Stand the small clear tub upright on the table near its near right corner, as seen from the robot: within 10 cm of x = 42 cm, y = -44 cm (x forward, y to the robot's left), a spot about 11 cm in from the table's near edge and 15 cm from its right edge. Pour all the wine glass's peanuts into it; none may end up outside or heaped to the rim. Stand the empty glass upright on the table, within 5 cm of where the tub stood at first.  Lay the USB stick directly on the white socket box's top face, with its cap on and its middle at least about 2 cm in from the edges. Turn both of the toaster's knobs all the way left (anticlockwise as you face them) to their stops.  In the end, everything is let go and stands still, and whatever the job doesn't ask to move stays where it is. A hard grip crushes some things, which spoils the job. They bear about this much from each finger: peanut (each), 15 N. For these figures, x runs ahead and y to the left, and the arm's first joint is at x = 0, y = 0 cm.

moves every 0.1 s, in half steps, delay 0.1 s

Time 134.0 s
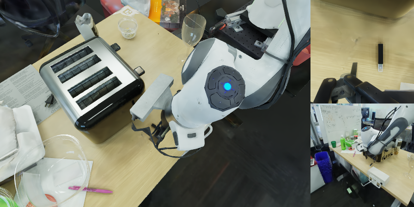C563 R507643302475595518558500582088e584512364

R506500504
R504500504
hold
hold
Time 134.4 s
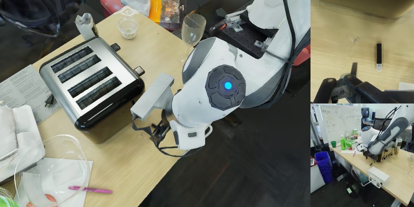C563 R507643302475595518558499582088e584511365

hold
hold
hold
R496510500498496502460
R492518500498494502460
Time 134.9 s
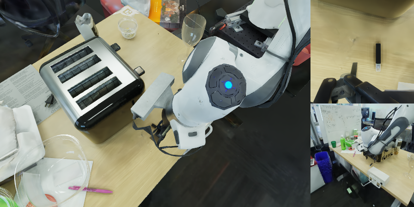C563 R507643302475595519558499582084e584511365

R486534501498492502460
R478546503498490502460
R472558505498492502470
R468566505500492502480
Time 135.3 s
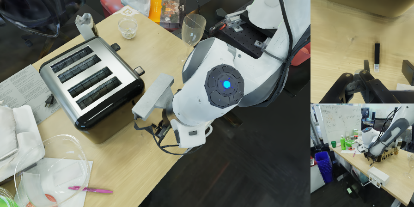C563 R507646304476595518556499583045e583512364

R468566501500494504489
R468560495498494504500
R466548489498496506500
R466540487498496506500
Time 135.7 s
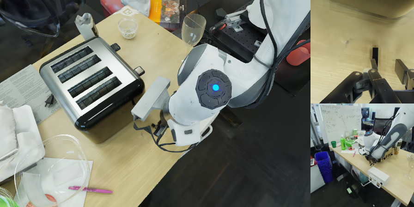C563 R507653306476596518555498584035e582515364

R467532485498496506500
R469526485500496506500
R471522485500496506500
R473518485500496506500
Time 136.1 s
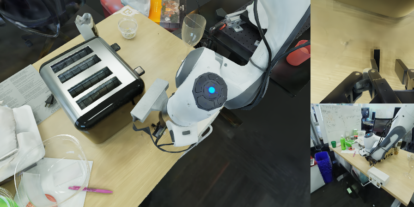C563 R506655306476596517555498584035e581517363

R472518487500496506500
R472516487500496506500
R472516487500496506500
R476516487
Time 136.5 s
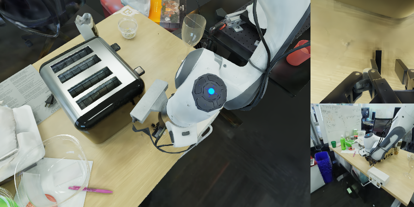C563 R505655306475595518554499584035e580518363

R482512489
R490508494
R496502496
hold
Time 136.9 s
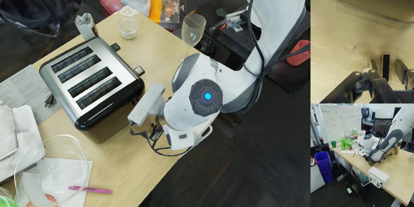C563 R502658304473595517553500585035e580521362

R502494500
R504494502
R504496502
R504496504
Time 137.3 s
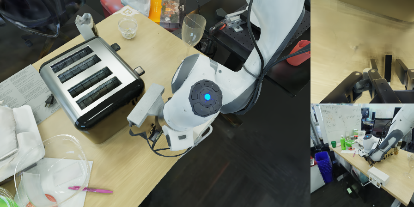C563 R502657304473595517553500585035e580521362

R504496504
R504496504
R504496504
R504496504
R504496504
R504496504
R504496504
R504496504
R504498504
R504498504
R504500502
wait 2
